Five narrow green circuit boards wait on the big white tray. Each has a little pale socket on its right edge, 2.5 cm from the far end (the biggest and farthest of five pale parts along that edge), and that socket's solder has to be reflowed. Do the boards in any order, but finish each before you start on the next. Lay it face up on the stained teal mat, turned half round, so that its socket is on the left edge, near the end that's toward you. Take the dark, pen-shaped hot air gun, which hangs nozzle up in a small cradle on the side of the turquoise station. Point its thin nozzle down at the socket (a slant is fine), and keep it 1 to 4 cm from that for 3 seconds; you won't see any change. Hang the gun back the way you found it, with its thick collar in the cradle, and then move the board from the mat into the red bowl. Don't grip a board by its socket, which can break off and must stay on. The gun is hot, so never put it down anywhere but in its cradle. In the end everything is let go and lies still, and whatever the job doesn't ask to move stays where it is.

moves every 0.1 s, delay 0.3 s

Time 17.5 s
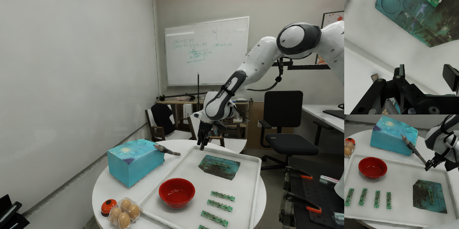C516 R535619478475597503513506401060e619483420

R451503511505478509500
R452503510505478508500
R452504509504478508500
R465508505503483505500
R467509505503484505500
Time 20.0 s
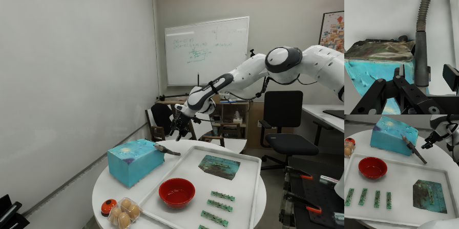C516 R497608489450586493560529425060e618505434

R498500501
R500498502
R502498502
R502500501
R503500500
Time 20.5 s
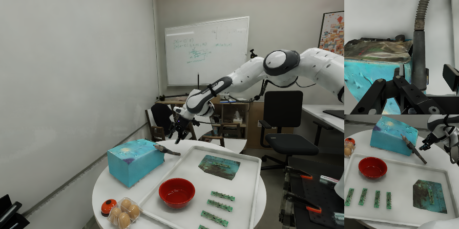C516 R495611487450586492562529427060e617508434

R503500500
R502500499
R502500499
R501499499
R501499499
R501498499
R502498500
R499509501500500500490
R495520503500500500490
R491531505500500500493
R486540507
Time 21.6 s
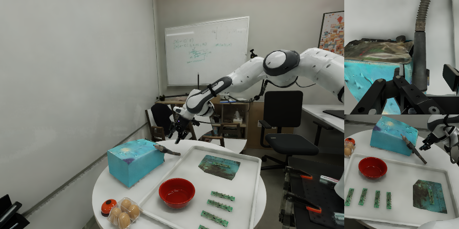C516 R495611488450587493562529427059e616509434

R486533507
R485534507
R486531508
R487529508
R488527507
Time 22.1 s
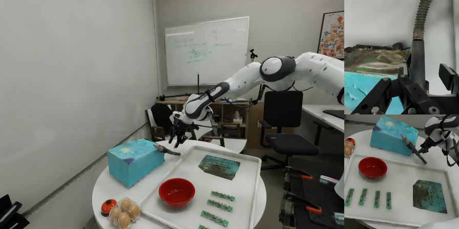C516 R494620488452587493562528427050e613514434

R489524506
R491521505
R492519505
R493518505
R494515505
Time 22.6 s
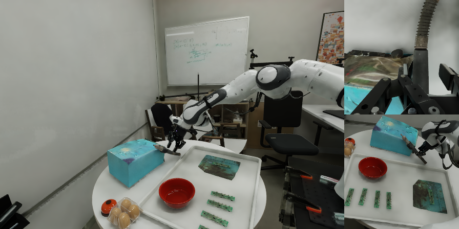C516 R491628489452587493562529427050e610523433

R494515504
R495515504
R495514504
R496512504
R497510504
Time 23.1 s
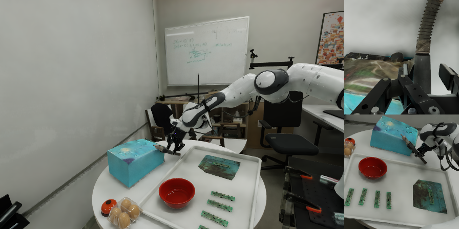C516 R490631489451587493562529427050e609527433

R498508504
R498507504
R498507503
R498507503
R498505501
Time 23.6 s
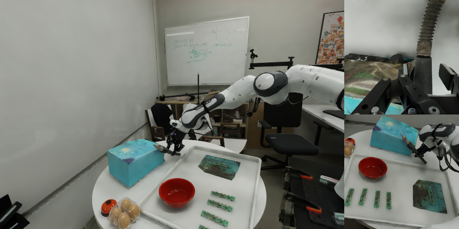C516 R489632489451587493562529427050e608529432

R498503500
R498500499
R498497499
R499497499
R500498499
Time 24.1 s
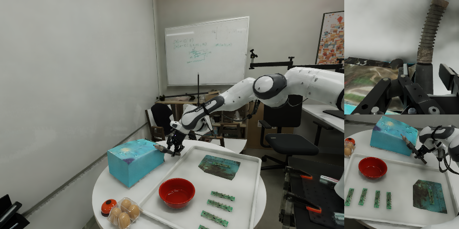C516 R489635490451587493562529427050e608531432

hold
hold
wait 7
R501500498500500500460
R501500498500500500460
R501500499500501500460
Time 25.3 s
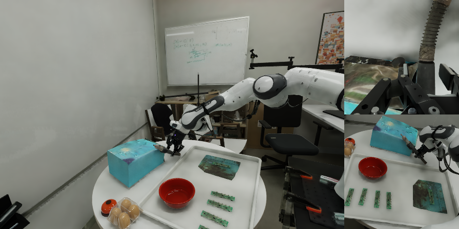C516 R489634490450587493562529427050e608531432

R501499500500501500463
R500498500500501500474
R500498501500501500476
R499492499496501503476
R497486497492501506476
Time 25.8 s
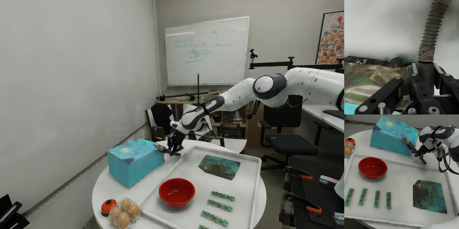C516 R489635490451587492562529427024e608531433

R498474497495500504490
R499465498499500501490
R507459495501501494490
R513455490502503489490
R529462487500507483490
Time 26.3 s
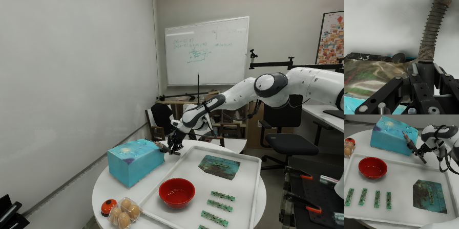C516 R489631490448585490560529425024e610529433

R543471486498510478490
R552479485496513476490
R556482485496514475490
R556482485496514475490
R555481485496514476490
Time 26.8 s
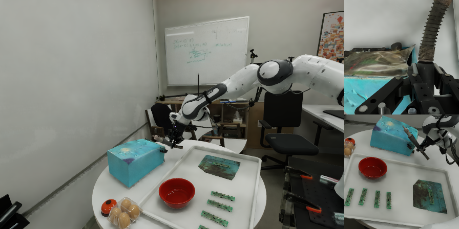C516 R493620486458590492560520422024e610515431

R553480485496515476490
R552479485497515476490
R551480485497515476490
R550480484497514477490
R549481484497514477490
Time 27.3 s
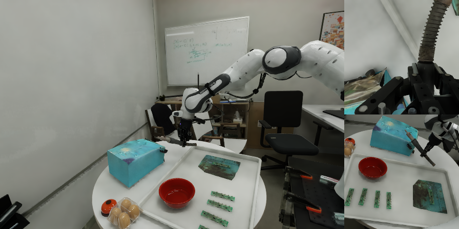C516 R512616481484598489549498413024e611501426

R548481485497514477490
R547481485497514477490
R546482485497514478490
R545482485497514478490
R544483486497514478490
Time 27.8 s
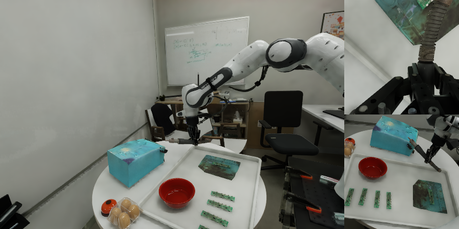C516 R533612474513597481529478407024e611494422

R544483486497514477490
R542484486497513477490
R541484487497513477490
R539485488498513478490
R537486488498513478490
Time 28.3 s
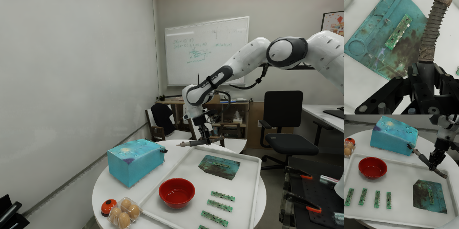C516 R552609467535588470505466406024e610493420

R537488488497513478490
R537491487497514477490
R536494487496514477490
R535496487496514477490
R533496487496514478490
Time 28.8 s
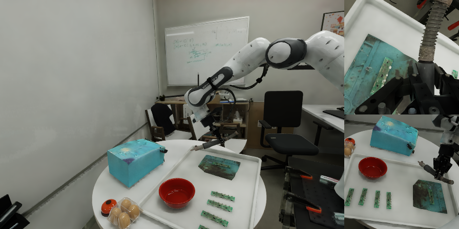C516 R568605461551575459482462409024e610493420

R532496486496514478490
R530495486496515479490
R517495490497511485490
R514496491497511486490
R512495491497510487490
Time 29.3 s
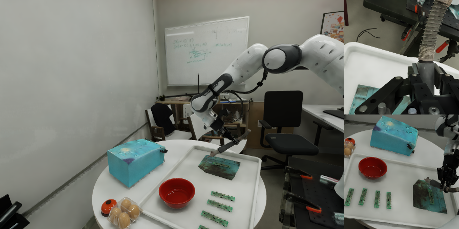C516 R588604455564553445456467417024e610498423

R512494492498510488490
R507496494498509490490
R505496495498508492490
R503495495499507493490
R501495495499506493490
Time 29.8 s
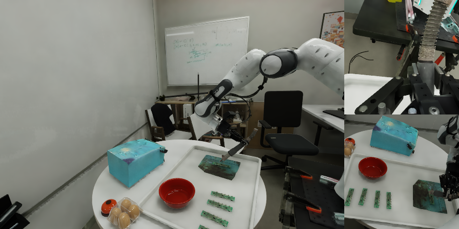C516 R597604452566542437444471422024e610501425

R500495495499506494490
R500495495499506494490
R501496495499506494490
R501496495499506494490
R499496496499505495490
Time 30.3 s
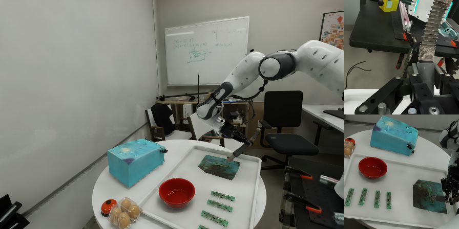C516 R601604450566535433438474426024e610503426

R496496497500505497490
R493496497500504498490
R492495498500504498490
R492495498500503498490
R492495498500503499490
